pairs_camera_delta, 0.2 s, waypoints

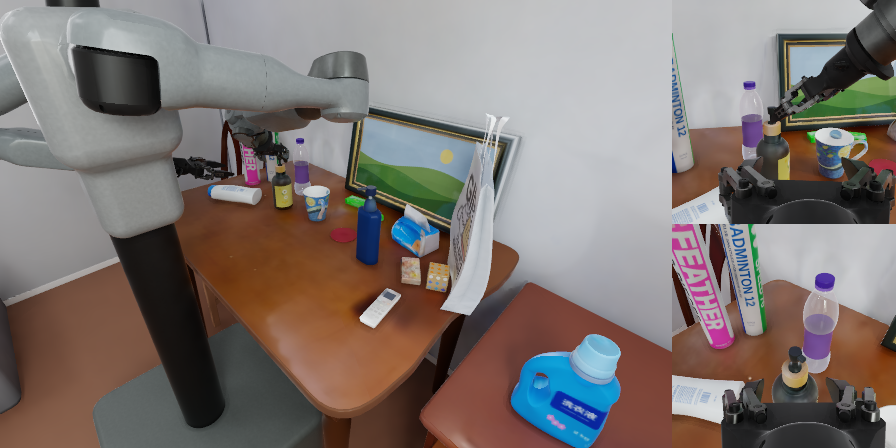R -208 -217 1179, 7 19 98, 100 5 -8, 72. L -341 -171 1077, 81 -2 58, 53 42 -73, 89. Camera 614, 0 -86 -51

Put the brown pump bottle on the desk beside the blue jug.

R: position x=+4 y=+9 z=+38 rotation rx=-0.1 ry=+0.2 rz=-0.1 grip=-1
